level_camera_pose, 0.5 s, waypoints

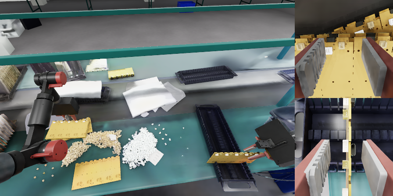R 415 566 246, -50 86 0, 0 -1 100, 28. L -428 629 473, -1 100 9, 100 0 5, 32. Base. Head 0 45. Camera 685, 0 70 71, 100 0 0
R604641311450586500500499600028 L393657368499600509600500505032 B500500500 E500500

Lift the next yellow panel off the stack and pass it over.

R604639311450587500500500600028 L391658367498600509600501506032 E500499
